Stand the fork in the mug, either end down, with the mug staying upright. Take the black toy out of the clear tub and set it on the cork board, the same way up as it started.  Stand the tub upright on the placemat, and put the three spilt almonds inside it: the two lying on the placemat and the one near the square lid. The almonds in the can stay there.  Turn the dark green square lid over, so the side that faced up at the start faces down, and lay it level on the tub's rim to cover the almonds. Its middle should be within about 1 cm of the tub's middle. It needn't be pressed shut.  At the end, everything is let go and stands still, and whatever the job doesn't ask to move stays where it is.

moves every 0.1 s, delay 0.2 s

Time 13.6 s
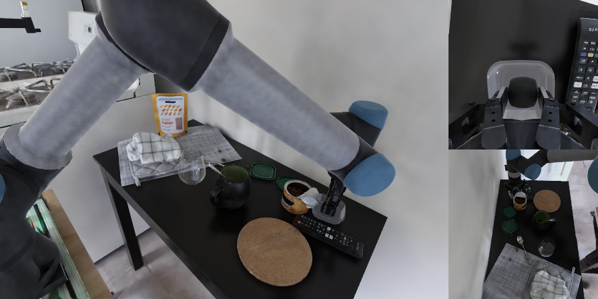C533 R583627366500600500452500412040

R501446500
R501432500
R495424496
R488426491
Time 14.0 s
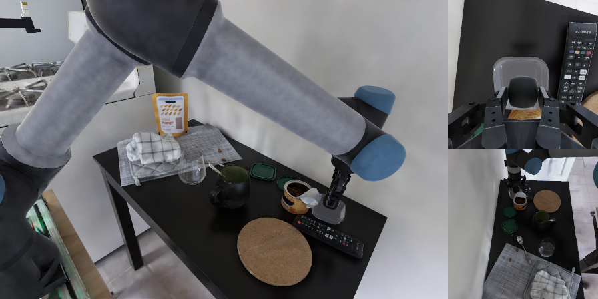C533 R583608365499600500452499412040

R470443478
R456460468
R444480460
R442490459
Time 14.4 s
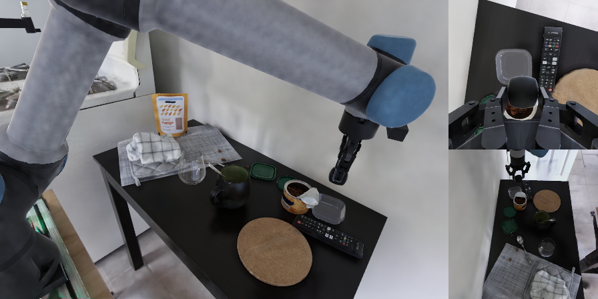C533 R570590357499600500452499412040

R441503458
R442509459
R455531469
R468549478
